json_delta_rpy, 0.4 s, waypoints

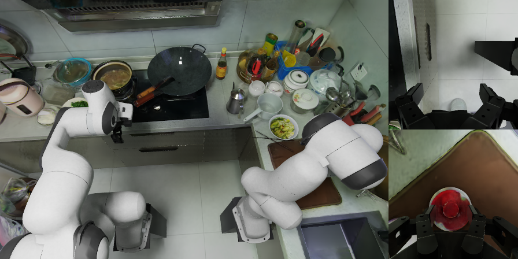R 154 -677 48, -20 -28 -94, -82 57 0, 49. L 330 297 311, 1 1 -100, -100 1 -1, 85. Camera -145 -7 1173, 48 -3 -88, -7 -100 -1

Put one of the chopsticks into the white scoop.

{"right": {"position": {"x": 7.8, "y": 6.1, "z": 40.1}, "rotation": {"roll": 0.3, "pitch": -0.3, "yaw": 0.0}}}
